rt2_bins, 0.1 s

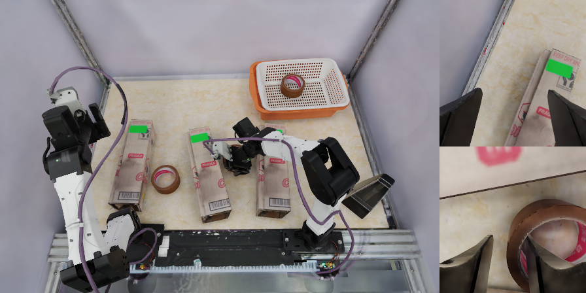R 246 -36 34, -8 56 -83, 99 11 -2, 34. L 252 409 296, 82 34 -46, 38 -92 0, 73. Camera -176 -26 961, 49 5 -87, 5 -100 -3

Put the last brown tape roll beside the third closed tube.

0 129 127 142 128 128 128 153 128 128 128 128 128 128 38
